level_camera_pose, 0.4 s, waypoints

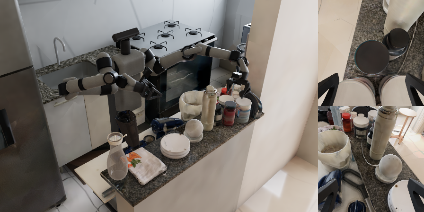R -10 870 1402, 88 41 24, 32 -14 -94, 89. L 430 955 1513, -39 76 -52, -79 2 61, 89. Camera 1284, 0 56 83, 100 0 0
R498718601588541524532486406089 L608739628461576448421502561089

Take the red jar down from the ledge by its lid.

R500719601590536526530496405090 L608741629461576449421500561089
